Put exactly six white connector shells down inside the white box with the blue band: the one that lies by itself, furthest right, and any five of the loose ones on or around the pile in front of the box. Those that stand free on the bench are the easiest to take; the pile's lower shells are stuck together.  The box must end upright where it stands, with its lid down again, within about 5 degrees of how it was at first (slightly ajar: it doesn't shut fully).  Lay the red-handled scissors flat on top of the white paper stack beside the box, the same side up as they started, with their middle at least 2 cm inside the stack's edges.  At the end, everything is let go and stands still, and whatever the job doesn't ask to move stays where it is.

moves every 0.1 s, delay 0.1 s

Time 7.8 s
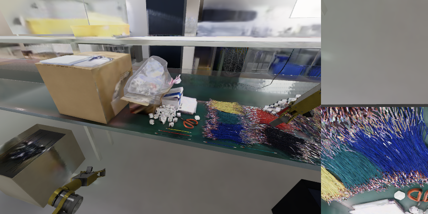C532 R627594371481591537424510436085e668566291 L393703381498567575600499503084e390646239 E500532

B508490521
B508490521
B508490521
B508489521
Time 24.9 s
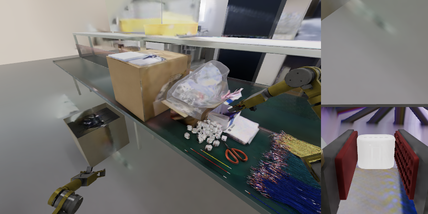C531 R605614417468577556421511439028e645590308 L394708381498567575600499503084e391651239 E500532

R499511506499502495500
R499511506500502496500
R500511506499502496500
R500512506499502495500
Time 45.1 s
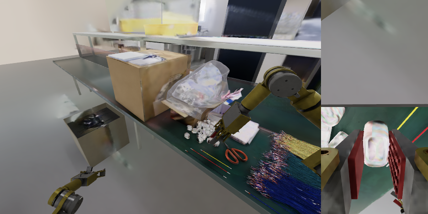C531 R560623364465593514478506403018e643581313 L394708381498567575600499503084e391651239 E500532

hold
R528485528502513502500e513491494
R587450575507536509500e539475479
R604440577509539510500e543472473
R558470534505519504500e522486485
R512494506501503501500
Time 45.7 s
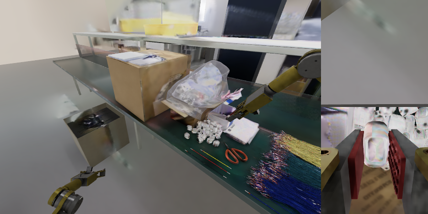C531 R592605388467587537439510421018e653574307 L394708381499567575600499503084e391651239 E500532

hold
hold
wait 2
R502501508501502502500e501501499
R510504530503507506500e504504496
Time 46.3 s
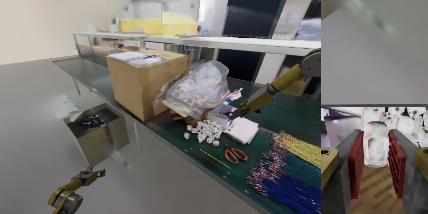C531 R590605389466586537439510421018e655574306 L394708381498567575600499503084e391651239 E500532

R523508552506511510500e507506493
R536510561508514511500e509507491
R542511555507514508500e508506492
R532508535505509504500e505504495
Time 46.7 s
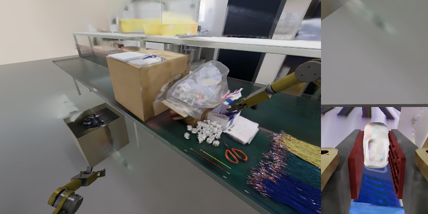C531 R601608411461577551426507433018e657576304 L394708381498567575600499503084e391651239 E500532

R513504512502503502500e502503498
R503502501
hold
hold
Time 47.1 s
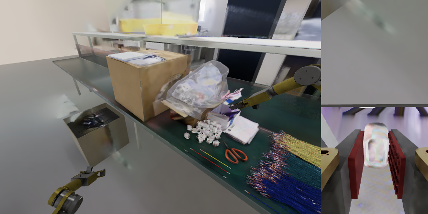C531 R607609417462574555422507438018e658577303 L394708381498567575600499503084e391651239 E500532

hold
R498506502499500498507
R496511504498500497500
R494512504497500497500
R495512504497500497500
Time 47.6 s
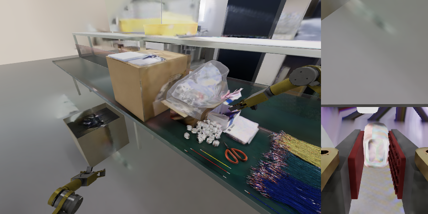C531 R606613418464576554422508437018e656577304 L394708381498567575600499503084e391651239 E500532

R495512504497500497500
R495512504497501497500
R494512504498500497500
R494513504498500497500
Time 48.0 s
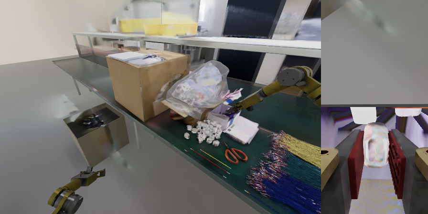C531 R604618420469580551422509438018e652576308 L394708381498567575600499503084e391651239 E500532

R495512504497500497500
R495512504497500498500
R495510504498500498500
R496509503498500498500
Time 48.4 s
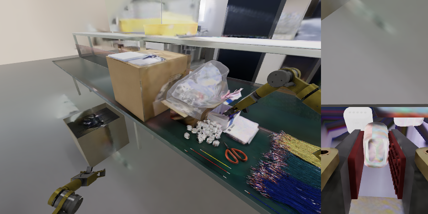C531 R602623421472583547423510437018e647575311 L394708381498567575600499503084e391651239 E500532

R496507503498500498500
R497506502
R498503501499500499516
R499501500499500499516
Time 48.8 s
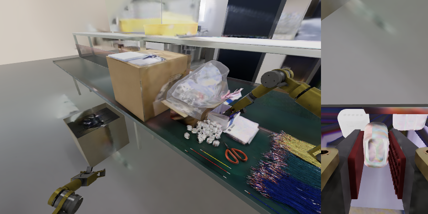C531 R601626422474585545423510437019e644574313 L394708381498567575600499503084e391651239 E500532

R499500500500500500512
hold
hold
hold
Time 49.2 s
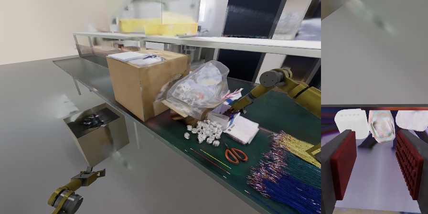C531 R601626423474586545423510437032e644574313 L394708381498567575600499503084e391651239 E500532

hold
R502495498502500501500
R504489497503500503500
R506488496502500503500
R506489496502500503500
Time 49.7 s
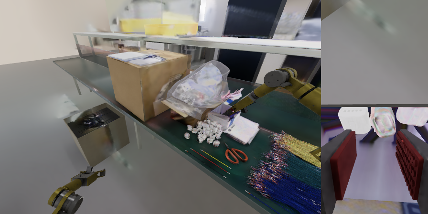C531 R602623422472584547423510437032e647575312 L394708381498567575600499503084e391651239 E500532

R505489496503500503500
R506488496503500502500
R506488496503500503500
R505488496503500503500
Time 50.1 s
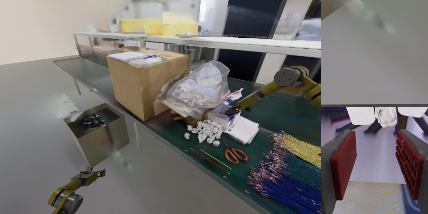C531 R604618420469580551423509437032e651576308 L394708381498567575600499503084e391651239 E500532

R506489496503500503500
R506489496503500503500
R506489495502500503500
R505488496503500503500
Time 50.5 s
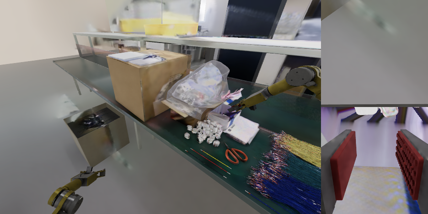C531 R606613418465576554422508438032e656577304 L394708381498567575600499503084e391651239 E500532

R506488496505500504530
R506490494506500506530
R504496496503500503521
R503501499
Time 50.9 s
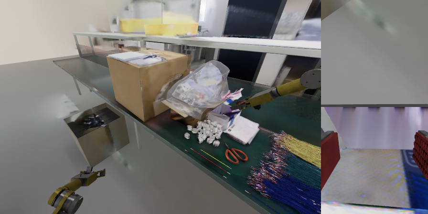C531 R608608416460570559422507438059e661579299 L394708381498567575600499503084e391651239 E500532

hold
hold
hold
R492502495499499500500e499500501
R472505481494497500500e494498507
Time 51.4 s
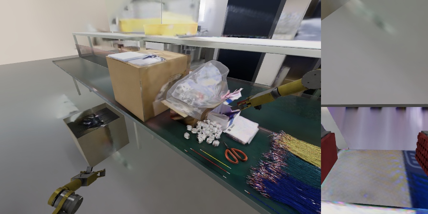C531 R608608416460570559422507438061e661579299 L394708381498567575600499503084e391651239 E500532

R451508463487494498500e487493514
R439509447484492495500e481488520
R440509435483492491500e478486521
R452508431484494488500e476484521
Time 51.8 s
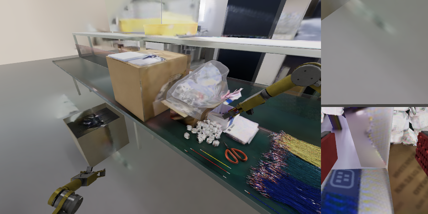C531 R587612397460583540427498431061e655576305 L394708381498567575600499503084e391651239 E500532

R467505434486495485500e476482520
R482502443490496484500e477482517
R492499458494497486500e482485512
R497499476497498492500e489491507
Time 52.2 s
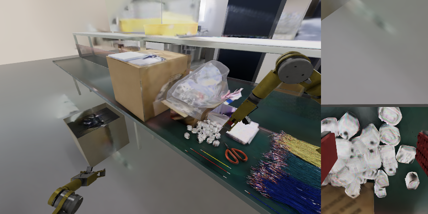C531 R576614370478595521431500428061e646569312 L394708381498567575600499503084e391651239 E500532

R498499492e496497503
hold
hold
hold
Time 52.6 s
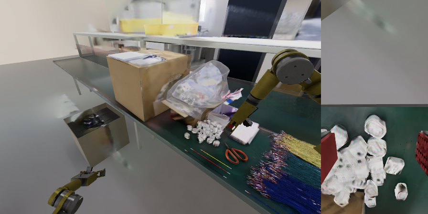C531 R575614366482597519432502427061e644567314 L394708381498567575600499503084e391651239 E500532

hold
R499505502499504500494
R498511503499507501494
R496513503499507501488
R497514503498507501493
R497513503498507502495
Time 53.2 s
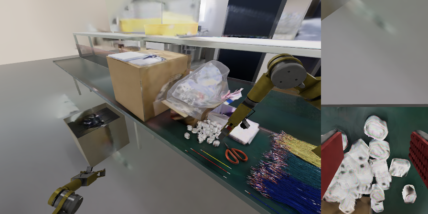C531 R574617367483597519425500433050e643570314 L394708381498567575600499503084e391651239 E500532

R497513503499508502500e495516502
R497514503499508501500e494517502
R496514502498507501500
R497513503498507502500
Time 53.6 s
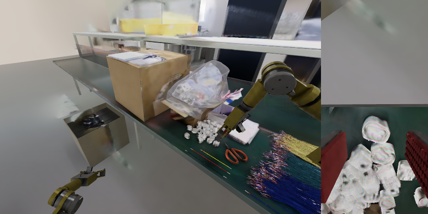C531 R573623368483597519418497443047e642575315 L394708381498567575600499503084e391651239 E500532

R497513503499507502500
R497514502499506501500
R497514503499504500500e494514501
R497513503e494514501
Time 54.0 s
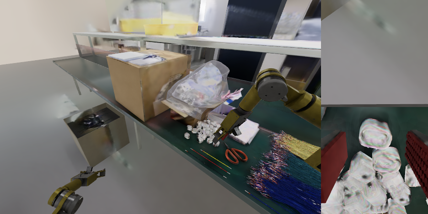C531 R571629370483597519413494451047e641578315 L394708381498567575600499503084e391651239 E500532

R496514502
R498512501
R499509501
R500504501500500500494
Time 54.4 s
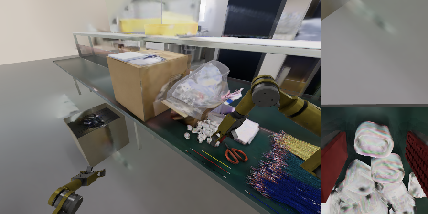C531 R570634371483597519412494452047e639583315 L394708381498567575600499503084e391651239 E500532

R500501500500500500494
R500501500500500500488
R500500500500500500488
R500500500500500500488
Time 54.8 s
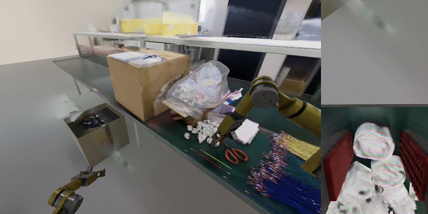C531 R570635371483597519412494453034e639583315 L394708381498567575600499503084e391651239 E500532

R500500500500500500488
R500500500500500500494
R500500500500500500494
R501495499500500500494
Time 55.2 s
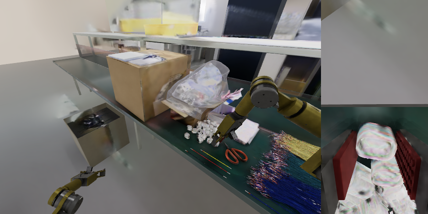C531 R570635371483597519412494453030e639583315 L394708381498567575600499503084e391651239 E500532

R502489498500500500504
R502492499
R502492498e499502500
R503489497501499501500e501501499
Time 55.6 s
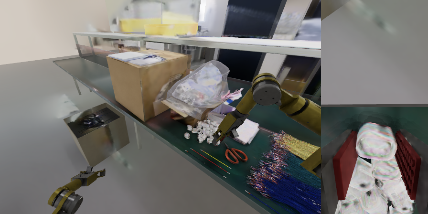C531 R571632370483597519412494452030e640582315 L394708381498567575600499503084e391651239 E500532

R503489496504497502500
R505489495507495501500
R506489494507494501500
R507490494507495502500
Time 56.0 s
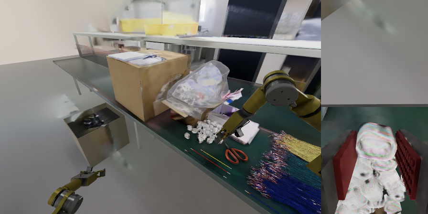C531 R572626368480595524415496447030e643582312 L394708381498567575600499503084e391651239 E500532

R505495497504497501500
R505495496504497501500
R505491494507495502500
R504495496504497500500
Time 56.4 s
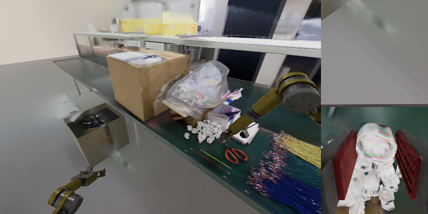C531 R574623366476592531419498441030e649583309 L394708381498567575600499503084e391651239 E500532

R503500500e505495498
Re504495498
hold
hold
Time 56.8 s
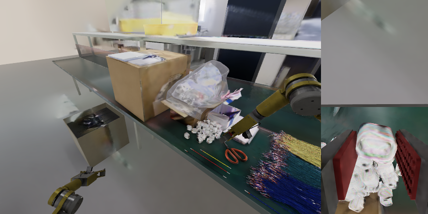C531 R575622366475591533420500440030e652583307 L394708381498567575600499503084e391651239 E500532

hold
R501498504501500501500e501501499
R503493517503500502500e499502500
R508487533505499502500e497502502
R514481545506499503500e495503503
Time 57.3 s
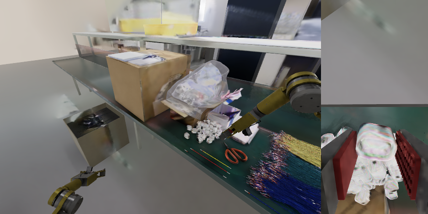C531 R576620371474590535420500440030e652583307 L394708381498567575600499503084e391651239 E500532

R520479552507499504500e494504503
R526479555509499504500e494505503
R533481554509500503500e493506503
R537487550507500503500e491506504
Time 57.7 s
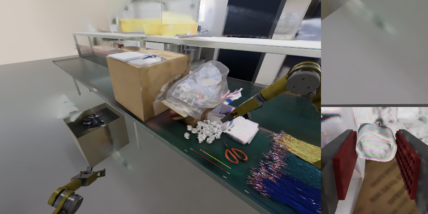C531 R586611394469584545422504438030e649585308 L394708381498567575600499503084e391651239 E500532

R536492544506500503500e492506503
R535497536506500502500e493505503
R530502527504500502500e494505502
R522505519502500501500e494503502
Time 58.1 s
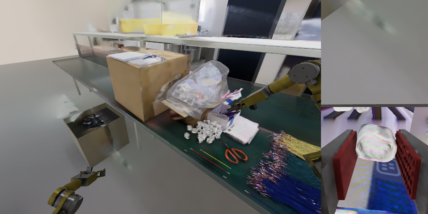C531 R603609413465577553422507438030e646588309 L394708381498567575600499503084e391651239 E500532

R513503511e496502502
R504501503e499501500
hold
hold
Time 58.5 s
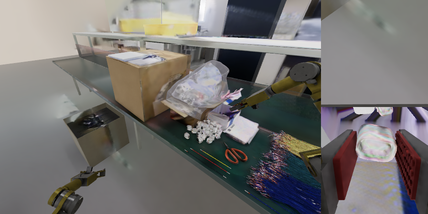C531 R606610416465577553422508438030e644588310 L394708381498567575600499503084e391651239 E500532

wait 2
R501505503500501497507
R501511506499502494500
R501512506499502494500
R501512506499502494500
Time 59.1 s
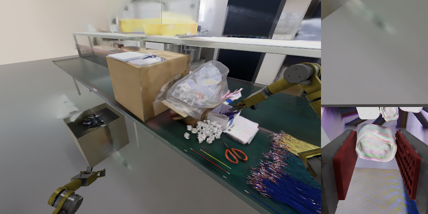C531 R607613418470579554421512439030e643588310 L394708381498567575600499503084e391651239 E500532

R500512505499503493500
R500511505499503493500
R501513506499502493500
R501512506499502493500
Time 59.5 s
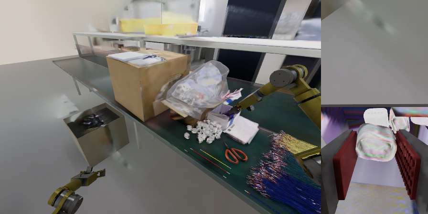C531 R607618420481582554421519442030e640588312 L394708381498567575600499503084e391651239 E500532

R500512506499503493500
R500512506499503494500
R500510505499502495500
R500508504499501495500
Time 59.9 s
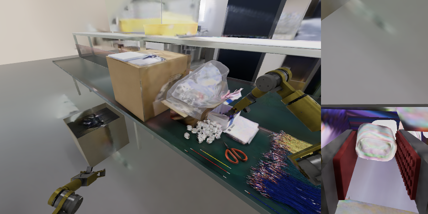C531 R608623423492585553421527445030e636587314 L394708381498567575600499503084e391651239 E500532

R500507503499501496500
R500506503500502497500
R500503502500501498514
R499501500500500499511
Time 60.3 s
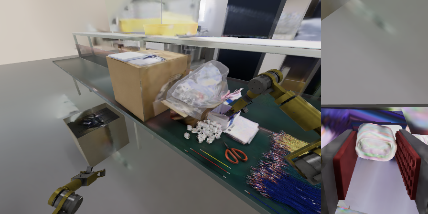C531 R608625424498585552421531447031e634587316 L394708381498567575600499503084e391651239 E500532

R499500500500500500508
hold
hold
hold
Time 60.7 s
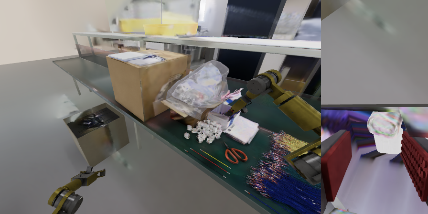C531 R608626424498585552421531447040e634587316 L394708381498567575600499503084e391651239 E500532

R499495497500498503500
R499490495501497506500
R500488495502498507500
R500488495501498507500
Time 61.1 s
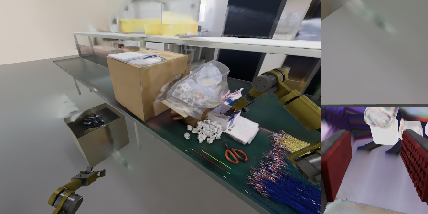C531 R607622423490584553421526445040e636587314 L394708381498567575600499503084e391651239 E500532

R500489494501497506500
R500488494501497506500
R500487495501498507500
R500488495501498507500
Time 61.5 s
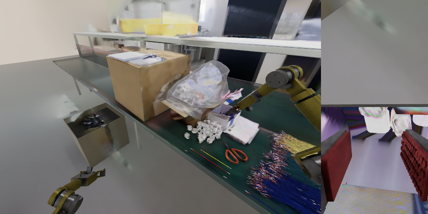C531 R607618420481582553421519442040e640588312 L394708381498567575600499503084e391651239 E500532

R500489494501497507500
R500489495502497507500
R501489495501498507500
R501489494501498507500
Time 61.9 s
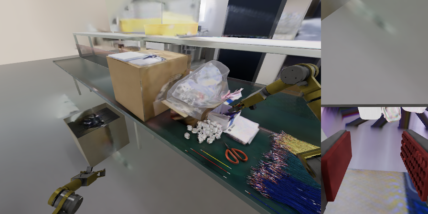C531 R606613418470579554422512439040e643588310 L394708381498567575600499503084e391651239 E500532

R502488494504498507522
R505489493506499507522
R507492492506500506516
R507493492506501506500
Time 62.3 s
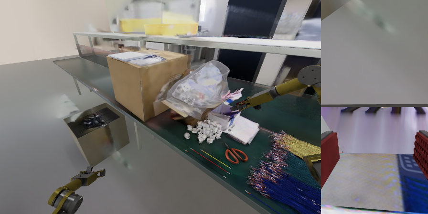C531 R607608415460571558422507438060e647593306 L394708381498567575600499503084e391651239 E500532

R507493493507500506500
R508493493507500506500
R506497496504501504500
R502501498
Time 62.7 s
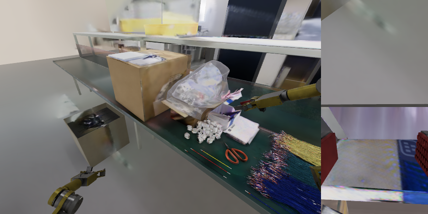C531 R610604412455562564421506439061e651600300 L394708381498567575600499503084e391651239 E500532

hold
hold
hold
R498499499499500500500e500497501
R492498495497500501500e501495502
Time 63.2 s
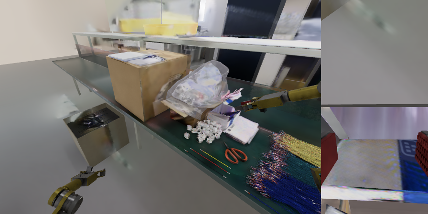C531 R610604412455561565421506439061e651601299 L394708381498567575600499503084e391651239 E500532

R484495490495500502500e502493503
R478494485494501502500e503490504
R473493480492502503500e504488504
R471495475490502502500e504485505
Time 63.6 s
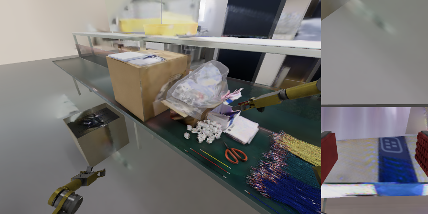C531 R602603406453565560420498440061e652598300 L394708381498567575600499503084e391651239 E500532

R472496471489503501500e504483505
R473499468488504501500e504483504
R476503466488504500500e504483504
R480505465488505499500e504483503
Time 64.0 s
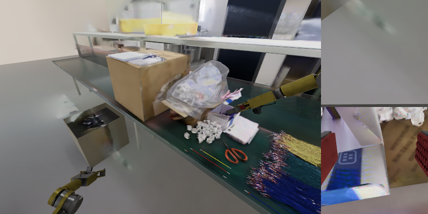C531 R590602393455574550417485446061e654590302 L394708381498567575600499503084e391651239 E500532

R485506466488506498500e504483503
R489507468490506497500e503484502
R493507471492506497500e503487501
R496507476493505497500e502489501
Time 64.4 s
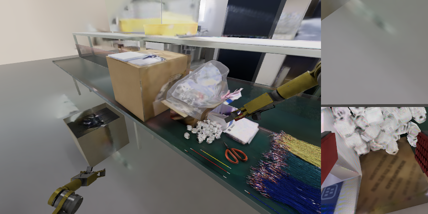C531 R584605378462583540412480458061e655584303 L394708381498567575600499503084e391651239 E500532

R498505483495504498500e501491501
R499503490497503499500e501495501
R500501497e500498501
hold
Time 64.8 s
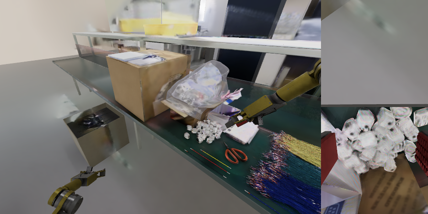C531 R584606372466587536409479464061e656581304 L394708381498567575600499503084e391651239 E500532

hold
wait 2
R497502501499501500500e496501503
R487507504496504500500e485502512
R474513508494507500500e471503522
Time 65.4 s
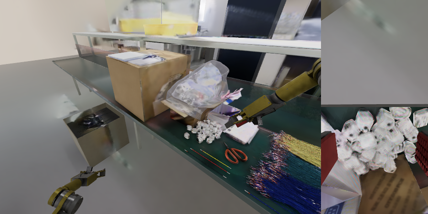C531 R582607372467587536408479466061e653581306 L394708381498567575600499503084e391651239 E500532

R462516509492510498500e457503529
R452517508491512496500e443500533
R444515506493513495500e433497532
R438510502495514493500e425493527
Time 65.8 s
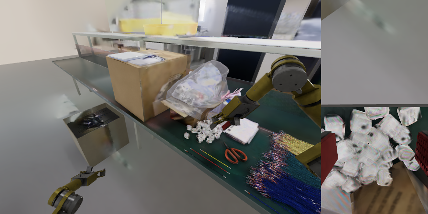C531 R566614376477593530403480486061e633581317 L394708381498567575600499503084e391651238 E500532

R439504498498515491500e421487521
R441496495503514490500e423484513
R447490493506512491500e429483505
R456486492507511493500e439484500
